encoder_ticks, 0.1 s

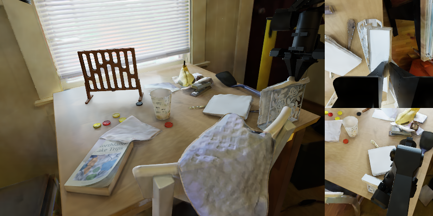R joints -10 103 94 -87 -15 104, 313 -8 179, -5 27 -96, -90 40 16, 7. Camera 172 721 440, 63 -61 -48, -72 -69 -8
1934,3221,3120,1063,1874,3234,7

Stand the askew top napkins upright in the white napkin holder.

1934,3221,3120,1063,1874,3234,0
